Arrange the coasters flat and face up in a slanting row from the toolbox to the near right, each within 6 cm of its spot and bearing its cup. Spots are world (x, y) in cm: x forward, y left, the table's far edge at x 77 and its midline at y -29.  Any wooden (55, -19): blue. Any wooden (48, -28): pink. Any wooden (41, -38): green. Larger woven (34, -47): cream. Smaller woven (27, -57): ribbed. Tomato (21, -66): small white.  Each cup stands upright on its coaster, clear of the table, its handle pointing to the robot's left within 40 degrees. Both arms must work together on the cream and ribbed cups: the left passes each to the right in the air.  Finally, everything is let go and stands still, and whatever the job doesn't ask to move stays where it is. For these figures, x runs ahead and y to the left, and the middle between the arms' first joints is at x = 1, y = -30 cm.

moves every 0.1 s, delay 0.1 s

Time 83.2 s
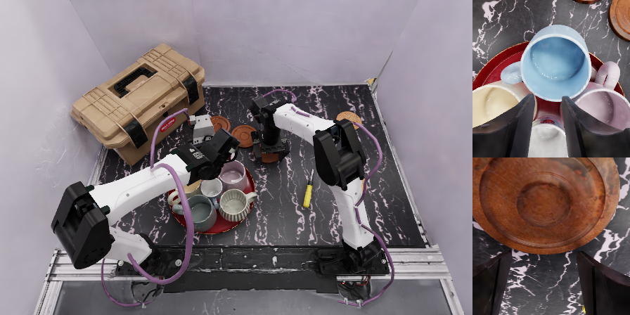C559 R525709374501600509599497517068 L470677358480565573597501526028

R498497499
hold
hold
hold
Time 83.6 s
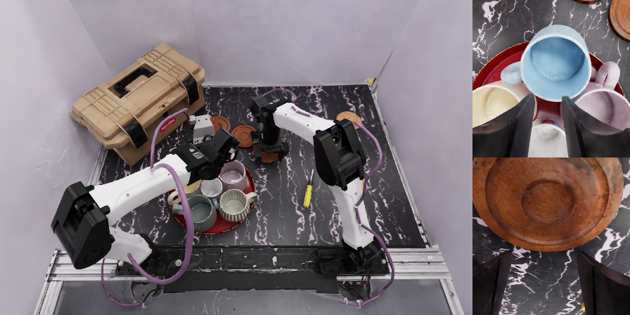C559 R525709374500600508598499518068 L470677358480565573597501526028

hold
R502488499
R503477499
R515468492499498500500
R524460486499496501500
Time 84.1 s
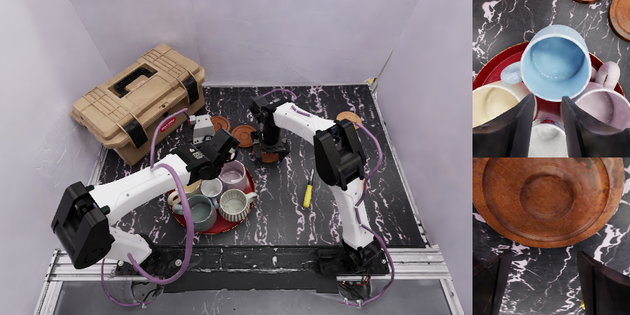C559 R525707372501600506598498519068 L470677358480565573597501526028

R535463479499494501509
R542469475498493500509
R544478473498492499508
R532488479498493499500
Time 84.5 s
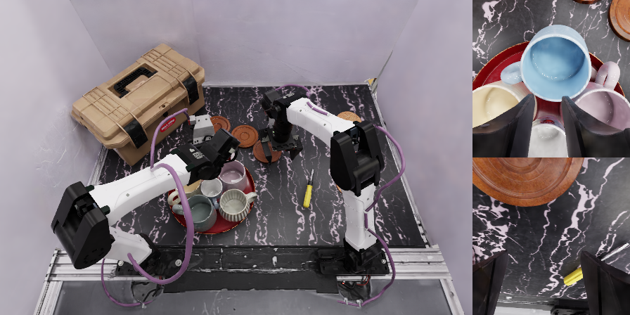C559 R536697367500600505597499524077 L470677358480565573597501526028

R532493479497492499500
R533495479498491499500
R539495476497491499500
R532494482499493500500
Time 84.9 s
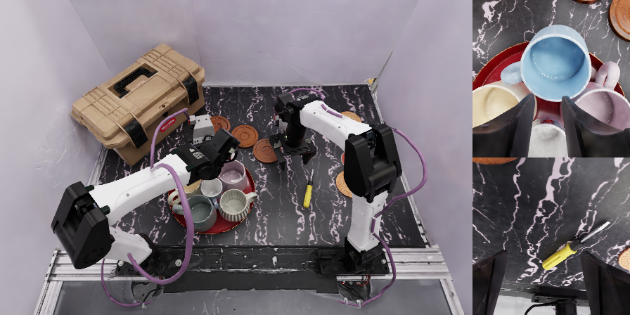C559 R547697359502600499595498531077 L470677358480565573597501526028

R531494485500492501500
R533496482499491500500
R539499477498490500500
R532499483499492500500
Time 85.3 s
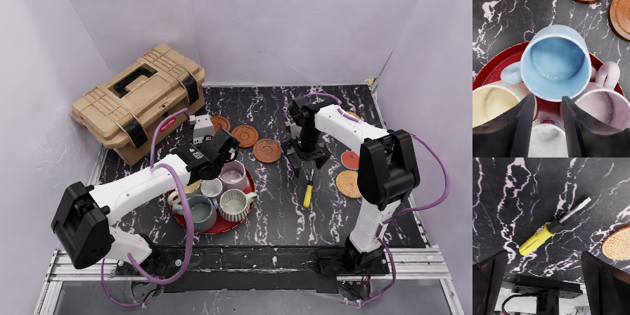C559 R559696353503600496593499537077 L470677358480565573597501526028

R532499484500492500500
R533501483500491499500
R539503478498490499500
R533502483499492499500
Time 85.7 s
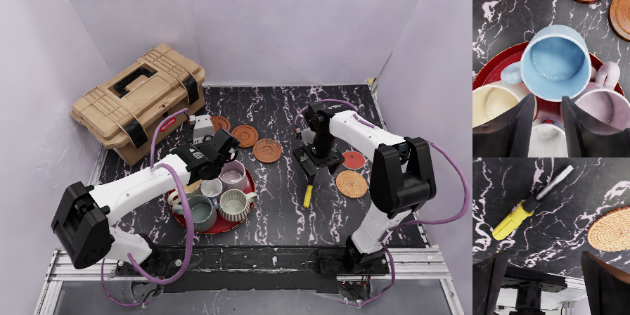C559 R567696347503600494590500543077 L470677358480565573597501526028

R534502486500491499500
R535504484499490498500
R541506480498489497500
R535504485499491497500
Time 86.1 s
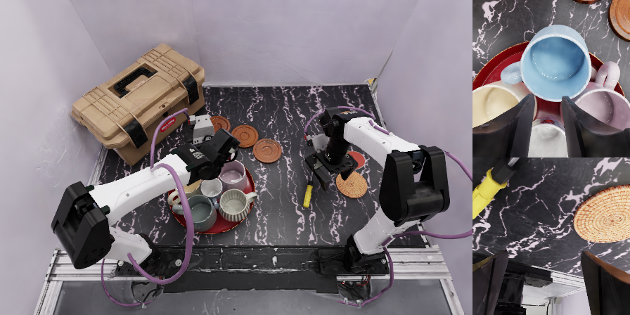C559 R578697341503600491587502549077 L470677358480565573597501526028

R537505486500490496500
R538506487500489496500
R544509483499488496500
R538507487499491496500
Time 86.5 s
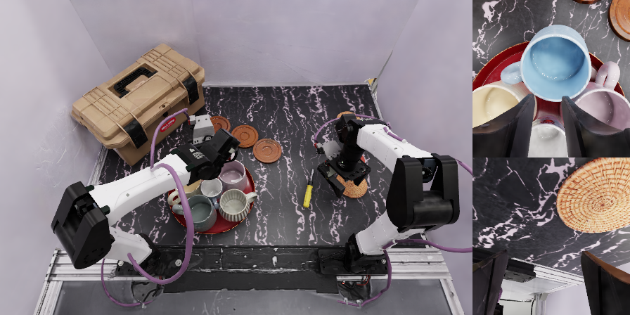C559 R587699337504599490584502555077 L470677358480565573597501526028

R539509490499489495500
R539510492499488495500
R540512492498488495500
R532508494499491496500
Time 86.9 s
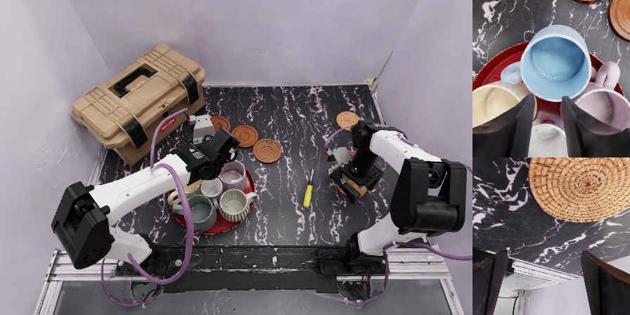C559 R598701334507599488580502560077 L470677358480565573597501526028

R524509504499491496500
R517511509499492496500
R515514511498494496500
R510513512498496497500
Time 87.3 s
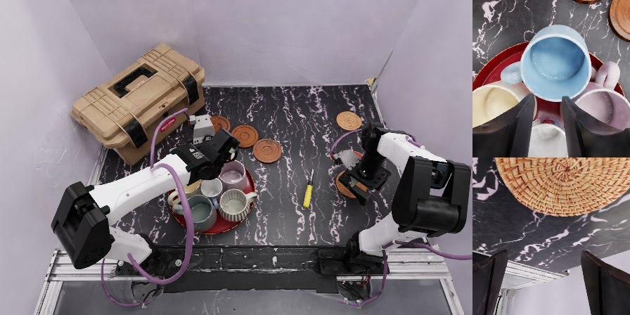C559 R603704335509599489575501566077 L470677358480565573597501526028

R508510514499498497500
R505505515501499497500
R504504514501499497500
R503505512
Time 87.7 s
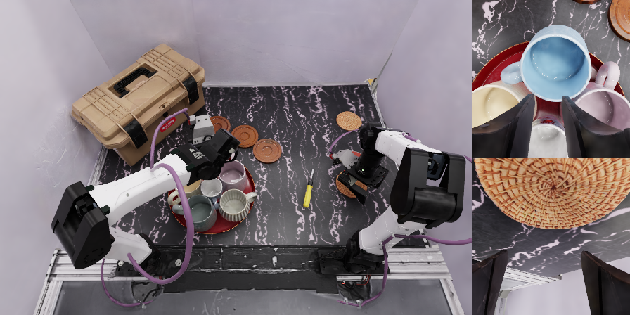C559 R604706338510599489574500567077 L470677358480565573597501526028

R502505511
R501506511
R501504508
R501503506
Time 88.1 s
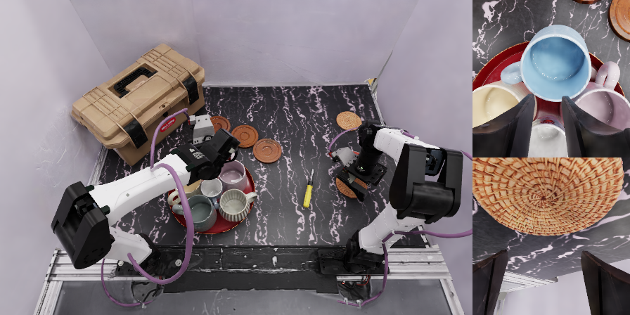C559 R604707341510599489574501568077 L470677358480565573597501526028

R502502504
R502502503
R502502502
R502503502
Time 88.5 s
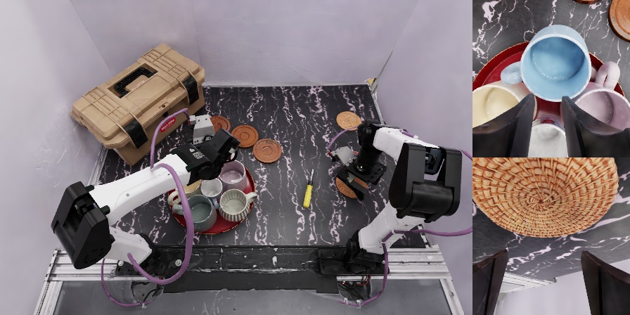C559 R604707341510599489573500568077 L470677358480565573597501526028

R501502502
R501501502
hold
hold
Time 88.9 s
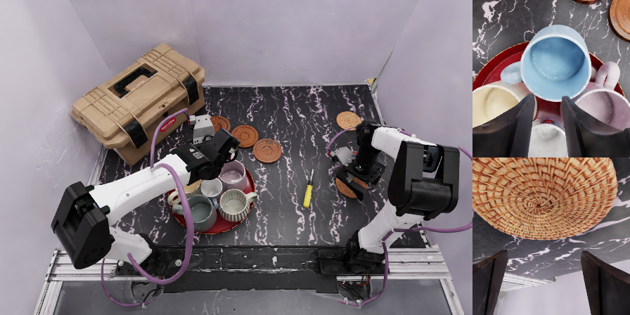C559 R605707342512599488574499568077 L470677358480565573597501526028

hold
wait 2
R502509495499501500500
R504518490
R501521492
